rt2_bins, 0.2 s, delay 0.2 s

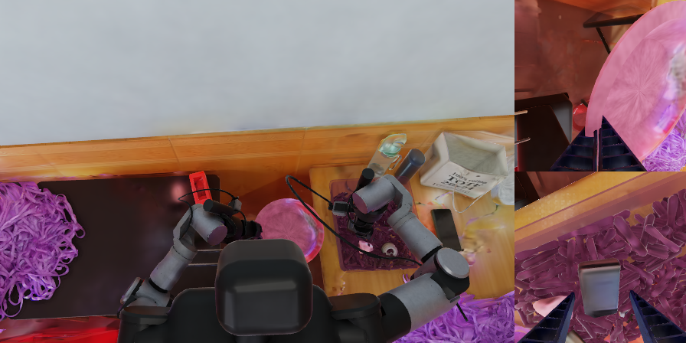R 337 -379 72, -4 1 -100, 95 -32 -4, 64. L 308 -35 83, 9 -55 -83, 12 -82 56, 4. Camera -15 -10 1331, 42 -2 -91, -5 -100 0

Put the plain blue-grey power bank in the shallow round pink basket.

0 128 128 127 128 129 128 98 128 123 128 127 128 126 255
